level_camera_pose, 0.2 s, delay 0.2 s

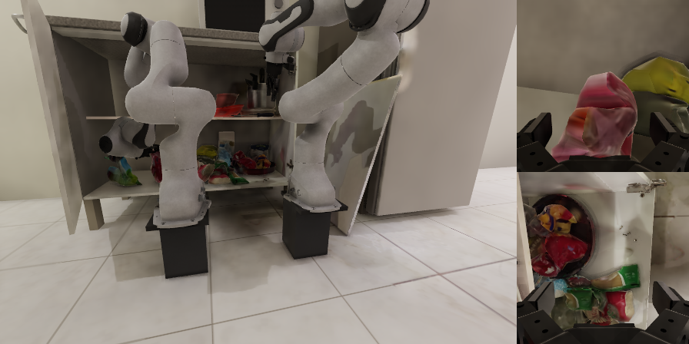R 61 -100 1094, -9 93 36, 20 37 -91, 85. L -581 189 1187, 15 26 96, 94 -34 -5, 85. Camera 353, 0 25 97, 100 0 0
R515475524491593536520537409085 L355547547515526596594466495085

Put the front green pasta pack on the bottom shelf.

L355539534516526595594467494085
